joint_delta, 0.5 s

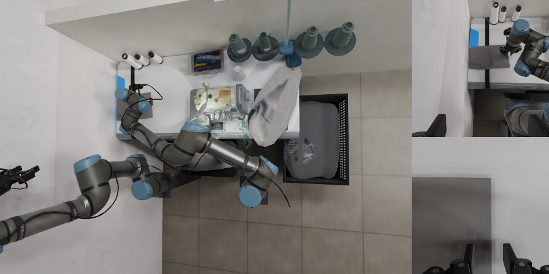R joints -30 -150 -42 -77 91 54, 533 371 195, 0 1 -100, 11 -99 -1, 35. L joints 22 -86 -18 -172 68 112, 165 522 885, 41 3 -91, 2 -100 -3, 87. Camera 255 -460 1666, 4 29 -96, 0 -96 -29

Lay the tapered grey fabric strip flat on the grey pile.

R500498496505500500496
